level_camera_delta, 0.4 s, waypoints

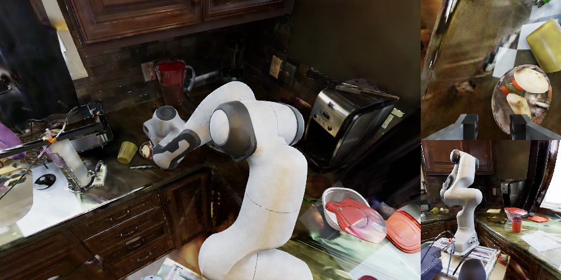R -219 743 685, -25 93 25, -66 -36 67, 28. Camera 846, 0 70 71, 100 -1 0

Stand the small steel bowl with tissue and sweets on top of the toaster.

R505532528500464500501
